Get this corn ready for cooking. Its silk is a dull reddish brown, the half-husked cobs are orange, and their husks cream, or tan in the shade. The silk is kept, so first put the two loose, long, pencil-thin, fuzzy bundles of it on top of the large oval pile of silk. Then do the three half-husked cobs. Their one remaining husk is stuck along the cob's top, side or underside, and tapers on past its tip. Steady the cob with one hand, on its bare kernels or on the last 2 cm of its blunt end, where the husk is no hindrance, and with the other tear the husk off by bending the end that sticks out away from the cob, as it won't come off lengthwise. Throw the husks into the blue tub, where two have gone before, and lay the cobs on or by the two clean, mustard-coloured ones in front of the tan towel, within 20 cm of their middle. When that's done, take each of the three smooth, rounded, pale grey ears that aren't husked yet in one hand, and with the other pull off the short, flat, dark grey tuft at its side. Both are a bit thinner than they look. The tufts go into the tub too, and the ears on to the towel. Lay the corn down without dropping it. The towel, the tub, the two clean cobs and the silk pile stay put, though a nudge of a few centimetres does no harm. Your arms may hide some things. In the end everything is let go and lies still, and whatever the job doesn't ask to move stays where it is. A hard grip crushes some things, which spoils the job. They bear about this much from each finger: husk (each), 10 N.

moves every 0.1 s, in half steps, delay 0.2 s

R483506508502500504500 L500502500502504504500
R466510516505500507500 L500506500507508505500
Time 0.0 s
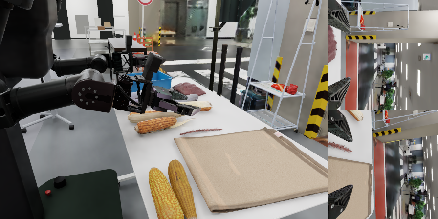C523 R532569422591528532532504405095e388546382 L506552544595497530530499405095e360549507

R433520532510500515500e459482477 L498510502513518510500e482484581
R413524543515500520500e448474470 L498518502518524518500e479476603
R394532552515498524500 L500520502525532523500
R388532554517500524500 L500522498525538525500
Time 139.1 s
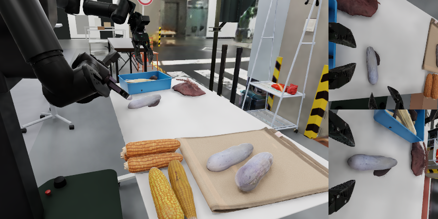C523 R459594502556570545559505420078e440544389 L477563546524584451411498454038e379487576

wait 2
R512518517
R524532529500504498500
R527530521
R522528515
R524526513
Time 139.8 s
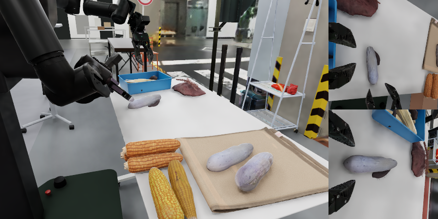C523 R461597506556569545559505419078e439544392 L477563546524584451411498454038e379487576

R524522511
R519518510
R517514506
R515512504
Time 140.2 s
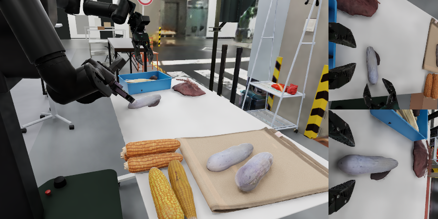C523 R465602509556569545558505419078e439544395 L477563546524584451411498454038e379487576

R515510504
R513512506
R513512506
R510510503
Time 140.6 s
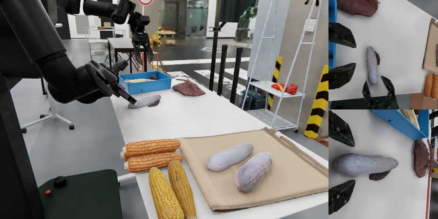C523 R467604510556569545558505419078e439544397 L477563546524584451411498454038e379487576

R510504501500500500460
R506502499500500500460
R506500497500502500460
R504502498500500500460
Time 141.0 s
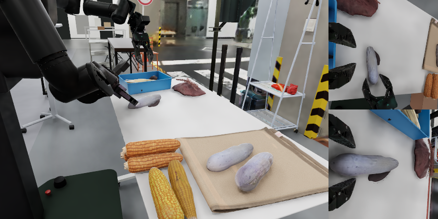C523 R468605511556569545558505419062e439544398 L477563546524584451411498454038e379487576

R504502498498500498460
R504502498498500498460
hold
hold
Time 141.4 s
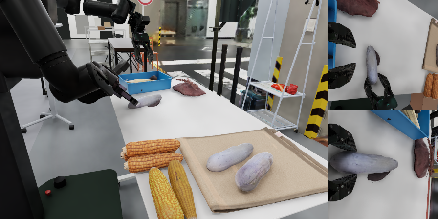C523 R468605511556569545558505419053e440544398 L477563546524584451411498454038e379487576

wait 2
R502480498
R502458498
R513436488496488484490
R524430479490476469490
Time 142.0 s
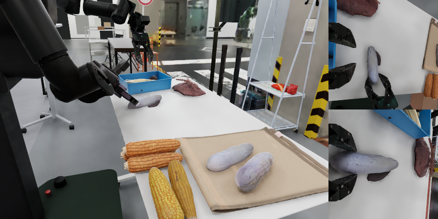C523 R468604510557570543558503419053e441543397 L477563546524584451411498454038e379487576

R530450464483470462490
R530464464483468460490
R529474460481466458490
R527476460481466460490
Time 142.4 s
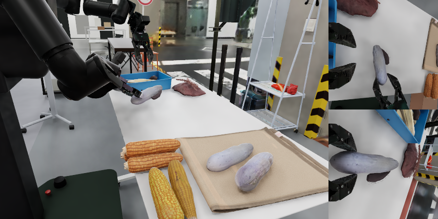C523 R474594504564561547569482430053e449539392 L477563546524584451411498454038e379487576

R528476462481466460490
R527478460481466458490
R525478461481466458490e535460457 L510500483499504504500
R525480459479466460490e533456458 L520500463497508508500
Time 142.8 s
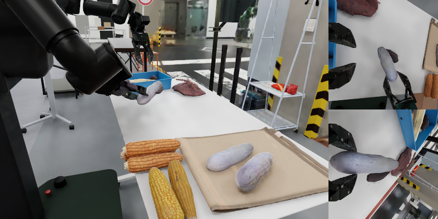C523 R481589496568548555573452452053e459531384 L477563546524584451411498454038e380488576

R525480459479468462490 L540494431493518511500
R527480458481468460490 L552492413490522515500
R525482459481468460490 L564490395488526520500
R523486459479470464490 L565490393488528520500
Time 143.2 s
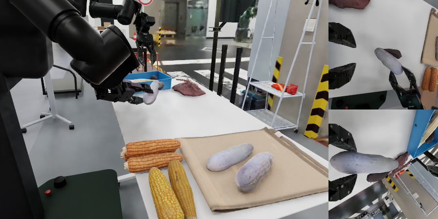C523 R487585488567537564563426477053e466522376 L482563537512583446408489462038e390492574

R518488468484476472490 L566490395490526517500
R513488476489482477490 L559492406490524517500
R504494487492488487490 L547494428494518515500
R501496494495494495490 L538496447495514511500
